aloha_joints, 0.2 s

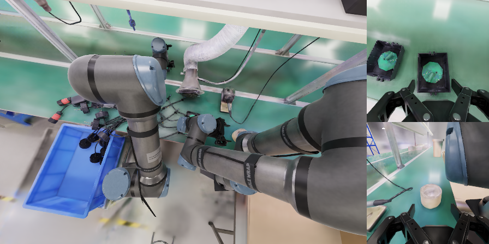R joints -23 -92 -142 -98 73 171, 223 -280 75, -6 -89 -45, -100 7 0, 88. L joints -92 -130 -94 -24 92 -5, 740 111 16, 37 2 -93, 5 -100 0, 88. Camera 72 2 769, 31 -2 -95, -3 -100 2
[-1.604, -2.268, -1.647, -0.420, 1.607, -0.084, 1.00, -0.405, -1.609, -2.474, -1.702, 1.270, 2.980, 1.00]

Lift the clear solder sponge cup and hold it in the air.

[-1.592, -2.120, -1.755, -0.452, 1.602, -0.072, 1.00, -0.453, -1.607, -2.591, -1.555, 1.220, 2.941, 1.00]
